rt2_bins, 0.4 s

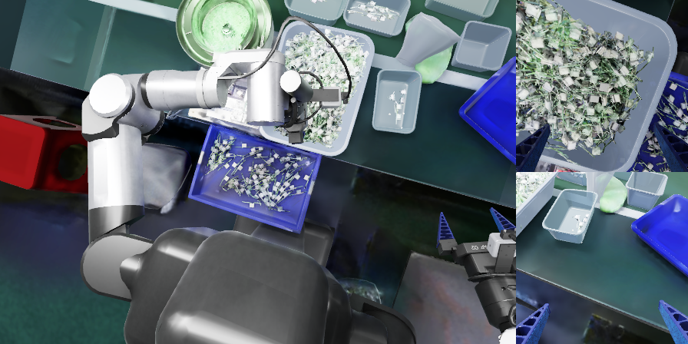R 243 -418 212, 74 30 -60, 40 -92 2, 103. L 374 7 183, 8 -25 -97, -95 -32 1, 99. Camera 240 -38 1000, -5 14 -99, 27 -95 -15

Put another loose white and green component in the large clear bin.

1 128 128 128 128 128 128 0 128 128 128 128 128 128 8
